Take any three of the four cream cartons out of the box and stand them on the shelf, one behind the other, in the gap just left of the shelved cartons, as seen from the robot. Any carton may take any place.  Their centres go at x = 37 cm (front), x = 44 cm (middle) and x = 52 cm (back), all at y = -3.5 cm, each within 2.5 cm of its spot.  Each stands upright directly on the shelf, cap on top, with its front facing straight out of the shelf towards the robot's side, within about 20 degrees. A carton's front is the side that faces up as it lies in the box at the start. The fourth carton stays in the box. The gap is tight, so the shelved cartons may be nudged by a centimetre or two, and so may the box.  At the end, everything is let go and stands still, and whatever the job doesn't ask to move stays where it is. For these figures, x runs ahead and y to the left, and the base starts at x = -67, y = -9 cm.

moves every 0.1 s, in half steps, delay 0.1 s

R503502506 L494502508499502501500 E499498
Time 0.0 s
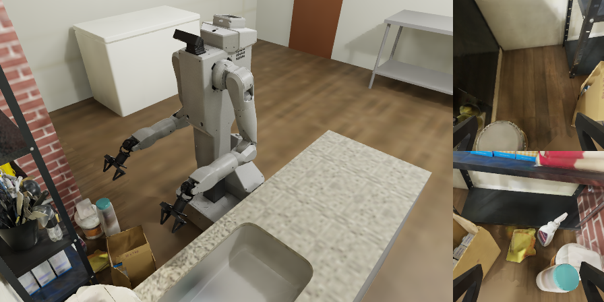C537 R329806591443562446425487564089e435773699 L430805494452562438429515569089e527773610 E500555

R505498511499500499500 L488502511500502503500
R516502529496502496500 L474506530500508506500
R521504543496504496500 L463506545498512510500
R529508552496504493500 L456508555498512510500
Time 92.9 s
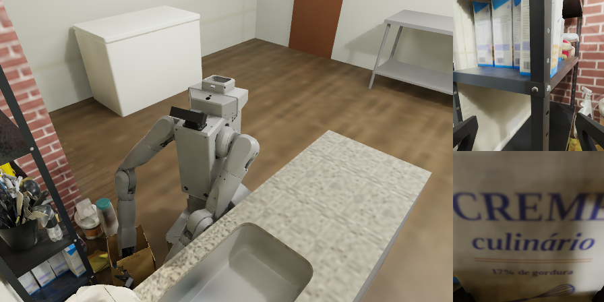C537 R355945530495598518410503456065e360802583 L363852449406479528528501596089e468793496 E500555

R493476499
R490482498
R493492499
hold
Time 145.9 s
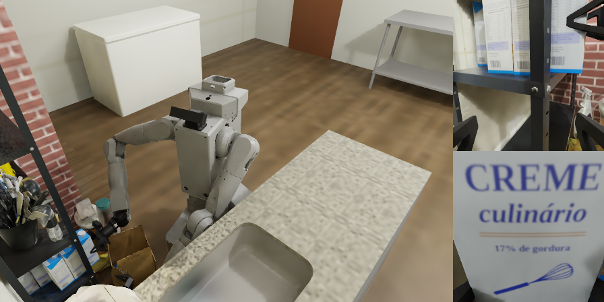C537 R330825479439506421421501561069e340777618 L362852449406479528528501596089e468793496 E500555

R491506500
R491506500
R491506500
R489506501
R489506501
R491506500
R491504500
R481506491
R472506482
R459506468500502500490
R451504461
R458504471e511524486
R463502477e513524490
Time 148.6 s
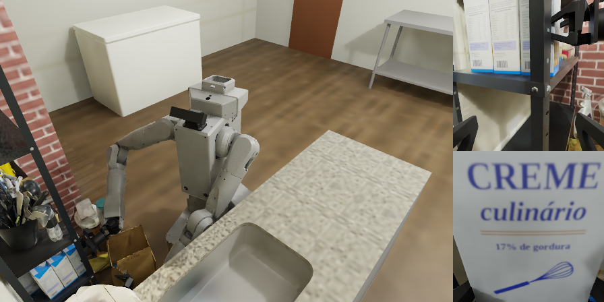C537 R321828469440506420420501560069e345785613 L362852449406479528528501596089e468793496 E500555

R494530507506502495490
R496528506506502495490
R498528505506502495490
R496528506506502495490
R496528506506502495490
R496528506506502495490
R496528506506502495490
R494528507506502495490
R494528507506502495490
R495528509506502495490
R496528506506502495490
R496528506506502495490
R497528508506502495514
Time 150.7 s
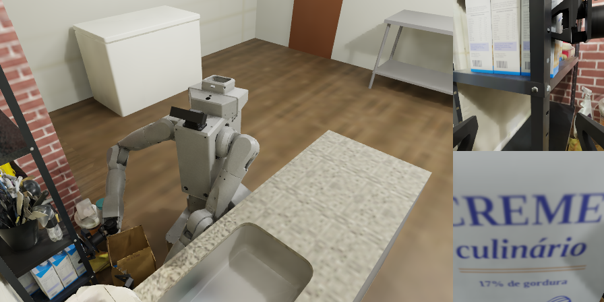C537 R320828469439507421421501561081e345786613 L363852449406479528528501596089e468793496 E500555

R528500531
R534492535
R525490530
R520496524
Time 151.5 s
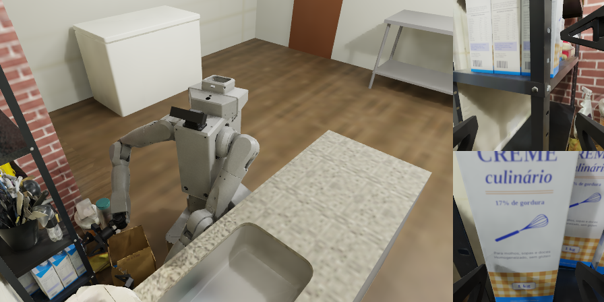C537 R328831480438509422422500562079e347785622 L363852449406479528528501596089e468793496 E500555

R512496501
R507494501495502504484e521524508
R507496501494502505484e529532511
R511508504495502503492
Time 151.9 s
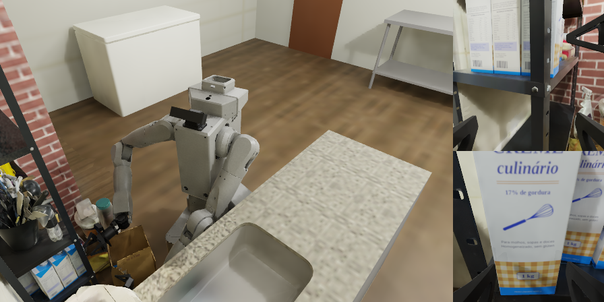C537 R330830481437505422422500563055e350788623 L363852449406479528528501596089e468793496 E500555

R515514504495502503477
R507506501492504506477
R501500497492504506476e534536502
R502498495494504505490e539540504
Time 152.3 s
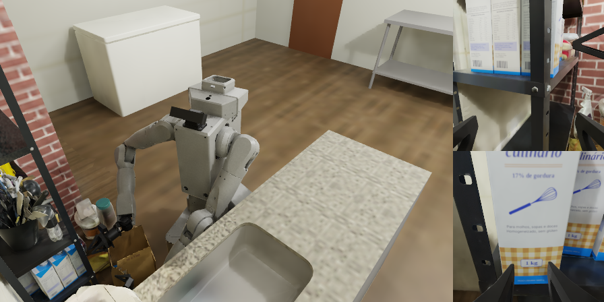C537 R332834482436503423423499564028e354792624 L363852449406479528528501596089e468793496 E500555

R505504497496502502495
R508506498
R499496498
R497490497
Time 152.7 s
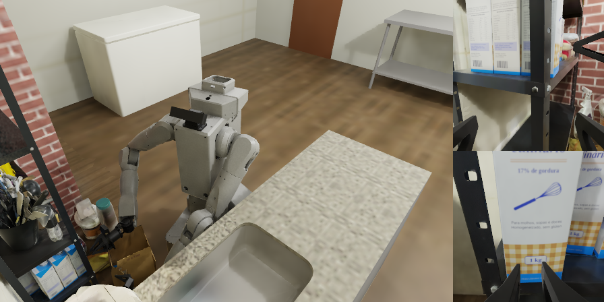C537 R334836482435501424424500565019e358797624 L363852449406479528528501596089e468793496 E500555

R494488496
R497492497
R499496498
hold
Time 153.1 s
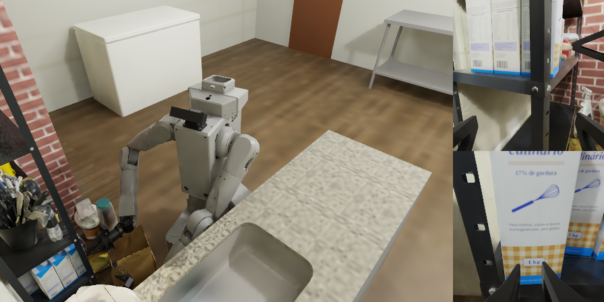C537 R333835481435501424424500565019e358797624 L363852449406479528528501596089e468793496 E500555

hold
R496498495
R492500493
R484500485
R476502480e523524492
R474500477e526530490
R481508478
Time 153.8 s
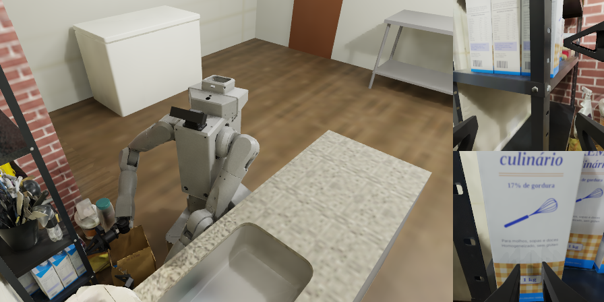C537 R326831478435498424424500565019e359798622 L363852449406479528528501596089e468793496 E500555

R489516476
R482514471
R474514468
R469516471505500497500e514522474
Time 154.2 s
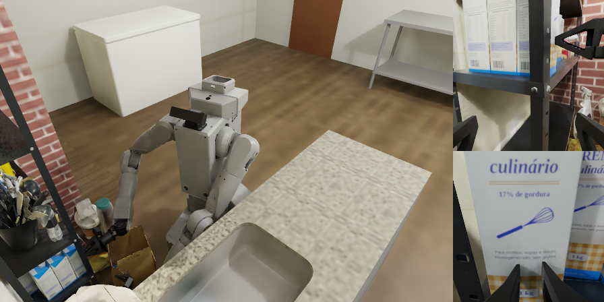C537 R326832475435497424424500565019e362801620 L362852449406479528528501596089e468793497 E500555

R500500500500500500500
R500500500500500500500
R509506509
R501510506
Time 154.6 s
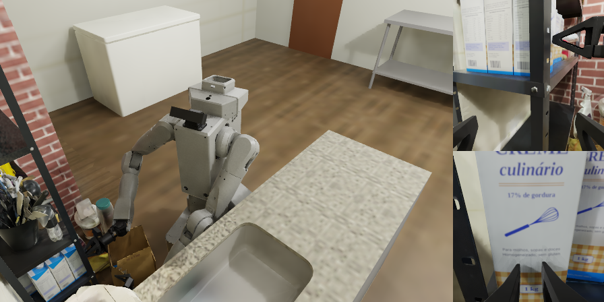C537 R327833474437497422422500563019e363802620 L362852449406479528528501596089e468793496 E500555

R501504506
R494508492501502497500
R487514482503502496500
R496508491503502497507
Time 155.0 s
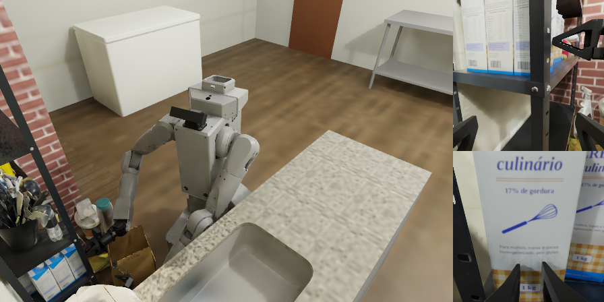C537 R325833474436498423423499564019e363802620 L362852449406479528528501596089e468793496 E500555

R508500503503502497507
R527492525503500497525
R539488541502500499521e515498546
R541490545502498499511e519498551
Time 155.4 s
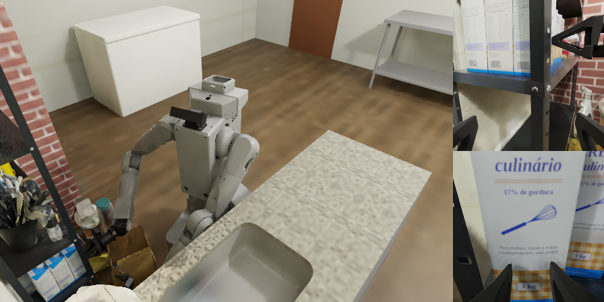C537 R329829476436499423423500564044e364802622 L363852449406479527528501596089e468793496 E500555

R527508534
R523508527503500497517
R520498524502500499517
R518492520500500500510e521508526
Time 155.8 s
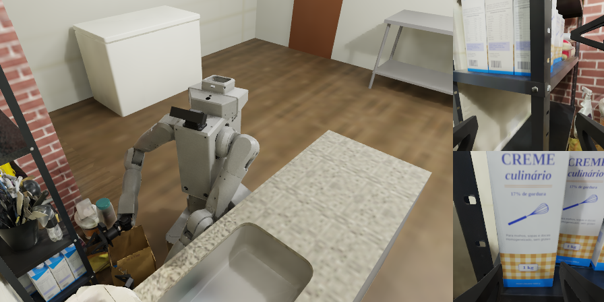C537 R333830482436501423423500564060e366801628 L363852449406479527528501596089e468793496 E500555

R510494517e528514522
R514502516
R523514511
R517502514502498499508
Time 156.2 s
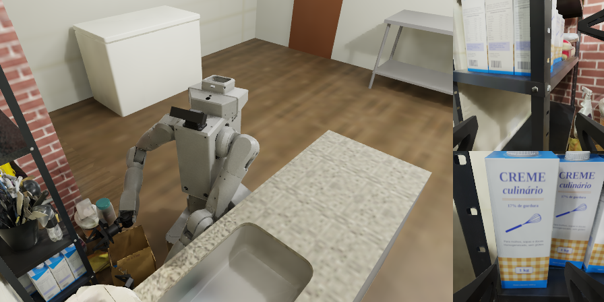C537 R334827485435500424424500565061e368802632 L363852449406479527528501596089e468793496 E500555

R514494516502498499508e525510521
R510494511500500500505e527514516
R508508507
R516518501
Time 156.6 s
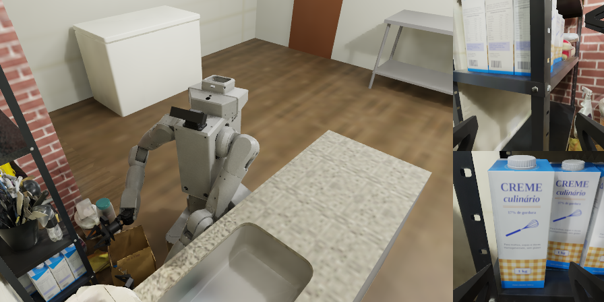C537 R336825486436500423423499564069e371802634 L363852449406479527528501596089e468793496 E500555

R503506501
hold
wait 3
R495508494500500500492
R491512486500500500492
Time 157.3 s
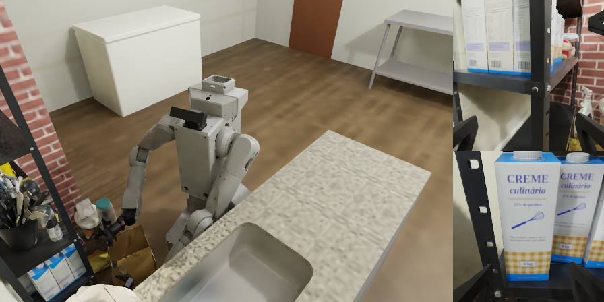C537 R336826486436500423423500564067e371803634 L363852449406479527528501596089e468793496 E500555

R478524473500500500474
R471530461499500498479e518532458
R465530459499500498473e518532454
R470530459499500498485
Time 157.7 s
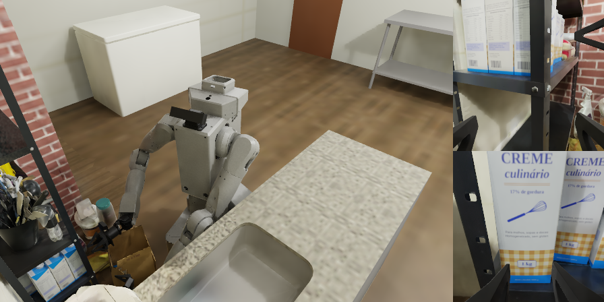C537 R332831482436501423423499564034e373806629 L363852449406479527528501596089e468793496 E500555

R475518465498500501490
R477508473
R483502482
R488500484
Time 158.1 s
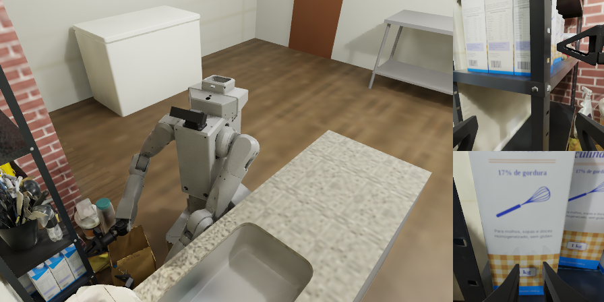C537 R326835476435501424424499564021e374809623 L363852449406479527528501596089e468793496 E500555

R491500486
R492504488
R494504487
R494504487
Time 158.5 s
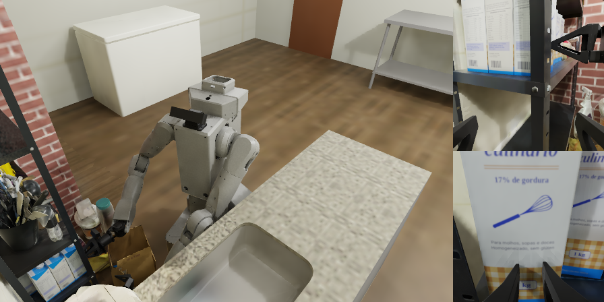C537 R324834474436499423423499564021e373810621 L363852449406479528528501596089e468793496 E500555

R491502485
R488504484
R486504480
R481506478
